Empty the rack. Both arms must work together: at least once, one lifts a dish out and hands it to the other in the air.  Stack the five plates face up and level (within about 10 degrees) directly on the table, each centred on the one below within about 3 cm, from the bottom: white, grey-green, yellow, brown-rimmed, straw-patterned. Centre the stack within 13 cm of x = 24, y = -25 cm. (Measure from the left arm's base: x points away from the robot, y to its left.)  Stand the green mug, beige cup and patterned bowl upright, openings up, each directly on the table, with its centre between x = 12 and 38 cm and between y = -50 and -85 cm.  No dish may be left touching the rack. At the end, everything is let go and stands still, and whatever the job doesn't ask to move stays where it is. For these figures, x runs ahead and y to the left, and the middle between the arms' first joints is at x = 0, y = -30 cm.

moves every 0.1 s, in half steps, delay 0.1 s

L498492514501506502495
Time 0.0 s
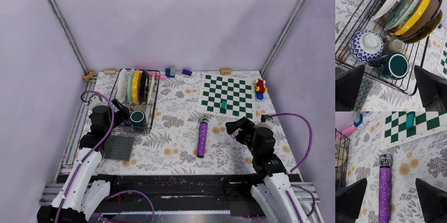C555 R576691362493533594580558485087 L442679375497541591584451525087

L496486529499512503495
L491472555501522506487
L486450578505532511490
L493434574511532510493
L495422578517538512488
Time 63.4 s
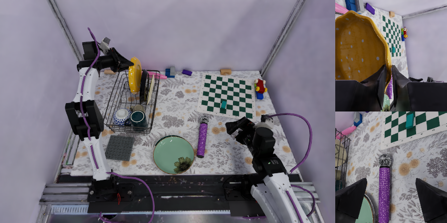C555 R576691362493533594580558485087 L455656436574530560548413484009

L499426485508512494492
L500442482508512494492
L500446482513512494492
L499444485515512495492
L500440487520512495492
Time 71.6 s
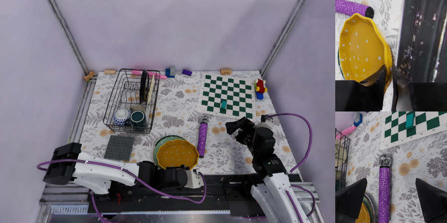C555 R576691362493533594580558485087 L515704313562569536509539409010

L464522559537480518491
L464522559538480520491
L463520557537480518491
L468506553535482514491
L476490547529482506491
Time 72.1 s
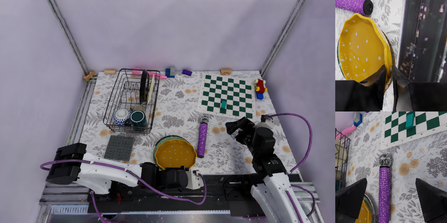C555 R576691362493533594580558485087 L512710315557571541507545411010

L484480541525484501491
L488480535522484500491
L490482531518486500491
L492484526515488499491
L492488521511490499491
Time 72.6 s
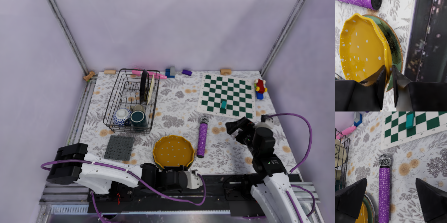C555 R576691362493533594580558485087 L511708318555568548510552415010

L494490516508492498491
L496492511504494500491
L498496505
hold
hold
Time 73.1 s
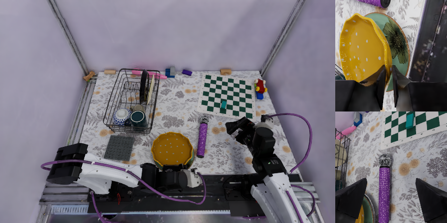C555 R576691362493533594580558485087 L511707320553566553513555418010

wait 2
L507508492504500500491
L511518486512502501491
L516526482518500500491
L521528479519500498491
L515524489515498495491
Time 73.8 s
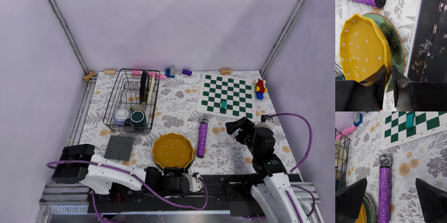C555 R576691362493533594580558485087 L513711317552565555509561421010

L504522500511496495491
L496512511506494495514
L489508514505494497510
L485506510504496500514
L483512497
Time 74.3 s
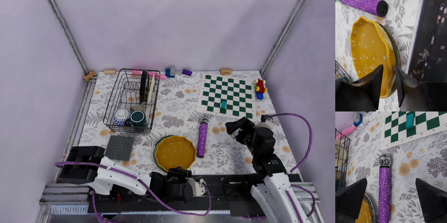C555 R576691362493533594580558485087 L516710318554558561513566426021

L485504478494502505500
L487492464492502506500
L491474443492502506500
L494462426487502506500
L480454443478496501500
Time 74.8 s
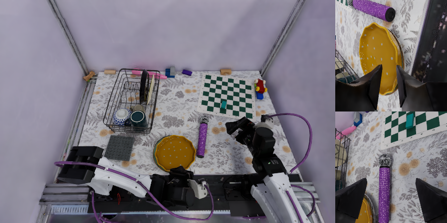C555 R576691362493533594580558485087 L519701313556553563515569429025

L463450473470486497500
L445464519466480494500
L438476547463478493500
L439494562463480493500
L454518535467492500500
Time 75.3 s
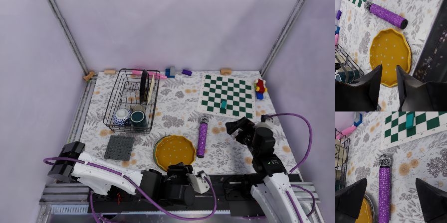C555 R576691362493533594580558485087 L514684319555549568535560428025

L463530524465498501500
L465538525463502502500
L462536540462500498500
L465538530464504499500
L470542521463508497500
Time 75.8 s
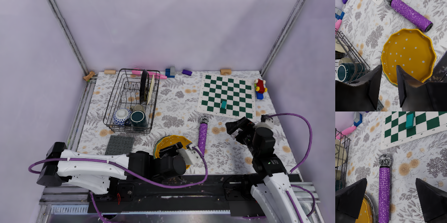C555 R576691362493533594580558485087 L507677333550548572552549430025

L476546520463512496500
L473546533462508494500
L481548520463510493500
L489544514464514490500
L494542516465516486500
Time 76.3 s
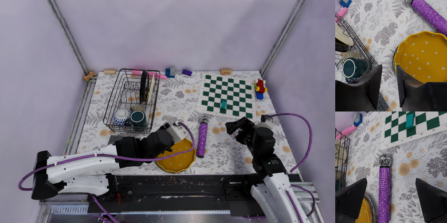C555 R576691362493533594580558485087 L499674346547550573561541432025

L490536529463512482500
L497534517467514482500
L504528514467516478500
L509520518467518473500
L502512532466514470500
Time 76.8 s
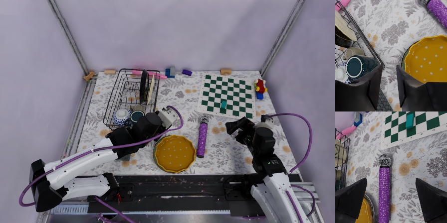C555 R576691362493533594580558485087 L491674358545552573570530435025

L510508522471516472500
L520504519472518469506
L522506523471520467506
L513504536470516465500
L515506528472516469500
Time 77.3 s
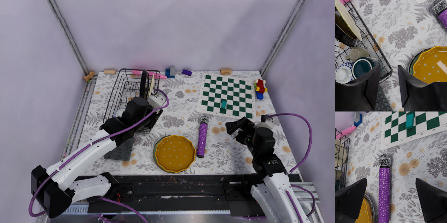C555 R576691362493533594580558485087 L482671372542552574579518442030

L520504524473518466500
L521502526473518462500
L513496538473514457500
L515500526475514461500
L521500526474516459500
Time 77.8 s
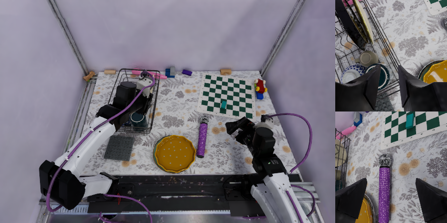C555 R576691362493533594580558485087 L474669385542551575585507448030

L522498527475516457500
L511492541474514455500
L515498528476514458500
L518498525477516456500
L519496526476516454500
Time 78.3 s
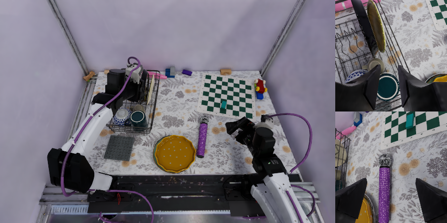C555 R576691362493533594580558485087 L468666397543550575588494453030

L510490540477514451500
L515494531477514456500
L515498528476516454500
L515496528477516451500
L505492539476514449500
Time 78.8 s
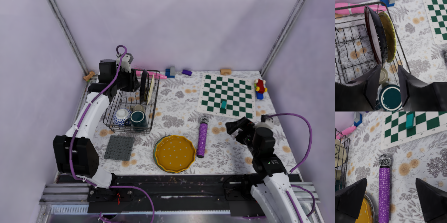C555 R576691362493533594580558485087 L461663410545546577589480460030

L512498525478514453500
L515500526477516451500
L515500528476516449500
L509494538477514447500
L512502525477514451500
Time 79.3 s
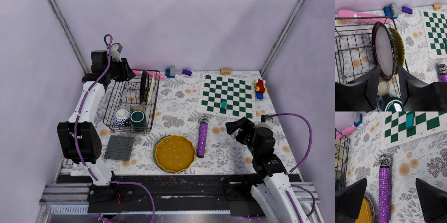C555 R576691362493533594580558485087 L453660424545542578588465468030

L531520510478516453500
L551528500479520455500
L557530499481520456500
L556530498483520459500
L557530491486522465500
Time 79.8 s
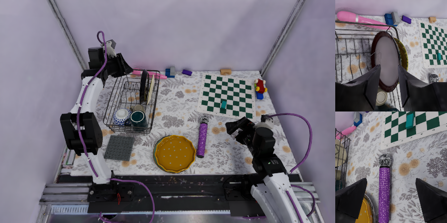C555 R576691362493533594580558485087 L451664430546540579584453475030

L559528481485524469500
L559532474485524474500
L559542470484526475500
L562552468483526477500
L562558468481526478500
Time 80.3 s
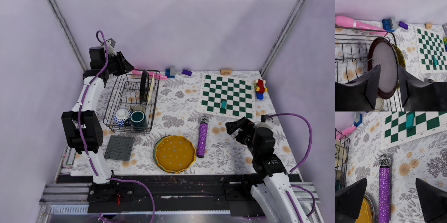C555 R576691362493533594580558485087 L453663432547536580583450474030

L557554466481524478500
L552548469481524478500
L545546468481522478500
L542544467481522478500
L542544467480522481500
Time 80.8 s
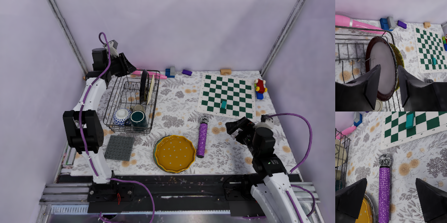C555 R576691362493533594580558485087 L455664433548535580582450473030

L544546466480522481500
L542538467483524482500
L539526470485522483500
L535508475491522486500
L528494480498518490500
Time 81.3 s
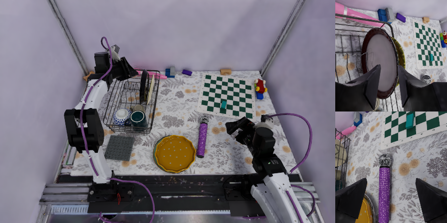C555 R576691362493533594580558485087 L457671431553539576578443475030

L522490481499516494500
L516492486500512496500
L508494489499508498500
L504496494
L499496498
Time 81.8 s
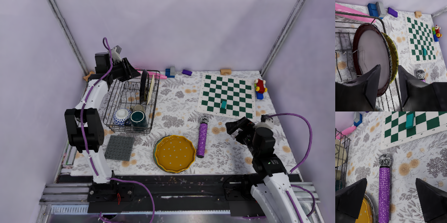C555 R576691362493533594580558485087 L460670428559538571574440471030

L498496501
L496494502
L495492504
L497492504
L497492504
L495492504
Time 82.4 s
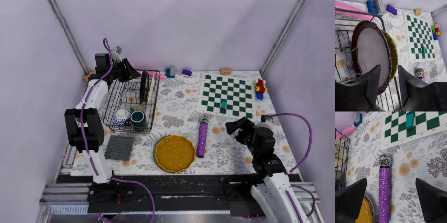C555 R576691362493533594580558485087 L460671428559539571574439471030

L497492504
L497492504
L503500505504498498500
L508508507
L513518509
L518528509
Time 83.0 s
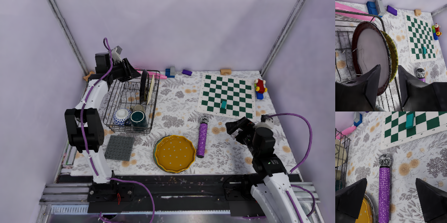C555 R576691362493533594580558485087 L461670428560537571574441469030

L526548508
L532566507496496495500
L530568508494496496500
L527562510494494496500
L514548511496494497500
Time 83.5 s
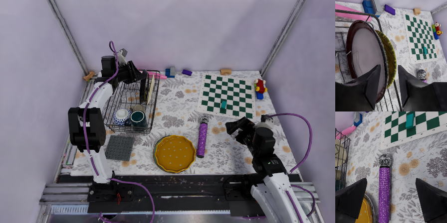C555 R576691362493533594580558485087 L467675429561537571574441468030

L503536507496494497500
L500530504496494497470
L499530503496494497470
L499532503495496498480
L504526500496500497494
